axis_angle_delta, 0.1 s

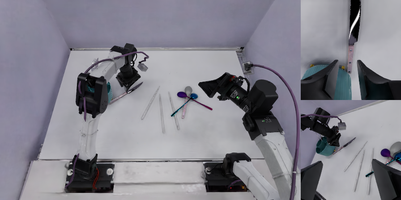R 284 -193 287, 84 52 -16, 33 -73 -60, 90. L 430 173 57, 8 -6 -99, -75 -67 -2, 36. Camera -110 43 857, 50 -1 -87, -1 -100 0

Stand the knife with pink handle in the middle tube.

right position: 0.0 0.0 0.0; rotation: -0.60 -0.75 0.27 0.1
left position: -1.0 0.2 -0.1; rotation: 0.55 0.77 -0.31 6.4; gripper: 3.6
